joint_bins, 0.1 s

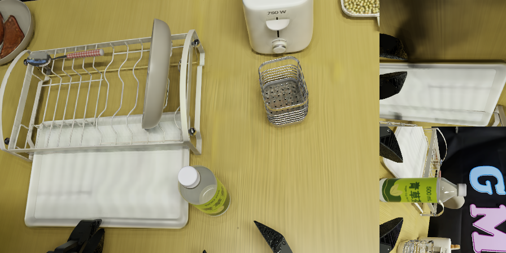R joints 35 -30 29 -84 -2 -56 -4, 220 -100 93, 84 54 0, 54 -84 0, 92. L joints 19 44 -67 -132 114 -76 16, 217 177 18, 67 2 -74, 74 3 67, 20. Camera 168 -207 718, 34 27 -90, 9 -96 -26

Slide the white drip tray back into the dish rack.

128 128 128 128 128 128 128 255 124 127 132 130 128 131 134 54
